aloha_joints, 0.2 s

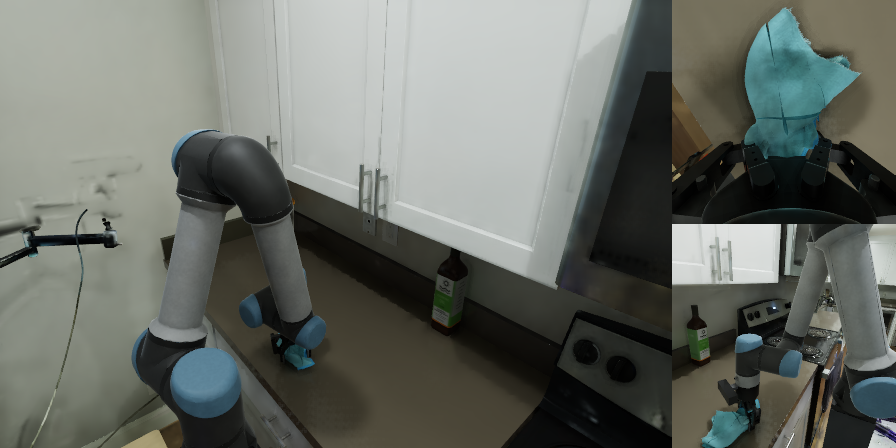R joints -172 -68 145 -169 -88 -55, 327 191 14, 2 4 -100, 89 -46 0, 62. Camera -178 -551 828, 61 68 -40, 74 -67 0
[-3.002, -1.183, 2.539, -2.951, -1.532, -0.953, 0.73]

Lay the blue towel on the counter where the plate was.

[-3.003, -1.190, 2.538, -2.945, -1.531, -0.954, 0.72]
